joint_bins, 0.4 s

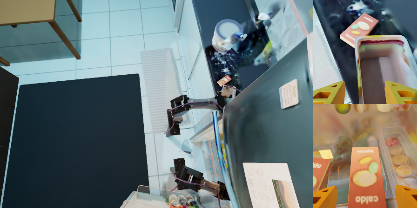R joints -29 77 36 8 -21 -12, 359 -324 43, 87 -8 -49, -9 -100 -1, 59. L joints 0 83 69 -42 -42 -54, 349 300 122, 42 66 -62, 89 -44 13, 38. Camera -166 -89 1248, 4 31 -95, 99 -11 0

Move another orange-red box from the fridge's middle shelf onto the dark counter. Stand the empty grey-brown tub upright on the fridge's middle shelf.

127 147 118 156 124 126 162 131 129 111 148 130 131 103
